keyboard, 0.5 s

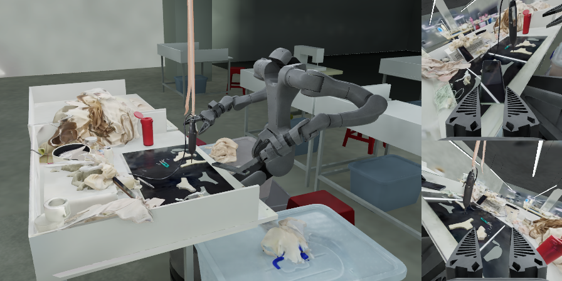R -108 667 2029, -63 25 -73, -76 -39 52, 99. L 142 695 1528, -78 61 14, 37 26 89, 74. Camera 803, 0 34 94, 100 0 0

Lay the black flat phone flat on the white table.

R> d49 r6 s53 i7 q11 j2 L> a21 f3 w47 k5 e12 j3 x41
